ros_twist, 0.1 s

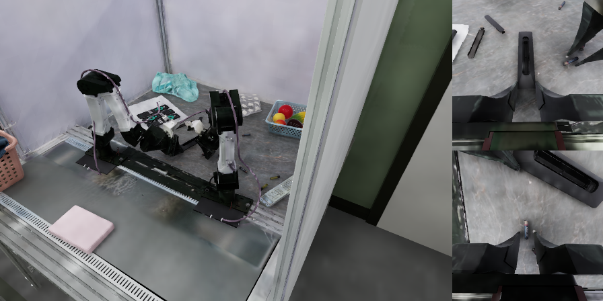R 200 -114 18, -3 53 -85, 100 6 0, 31. L 178 31 19, 87 -33 -37, -36 -93 0, 44. Camera -712 -644 902, 70 33 -64, 43 -90 0

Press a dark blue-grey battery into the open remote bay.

right_twist: {linear: {x: 0.005, y: -0.002, z: 0.001}, angular: {x: 0.00, y: 0.00, z: 0.00}}
right_gripper: {position: 0.000}
left_twist: {linear: {x: 0.000, y: 0.000, z: 0.000}, angular: {x: 0.00, y: 0.00, z: 0.00}}
left_gripper: {position: 0.000}
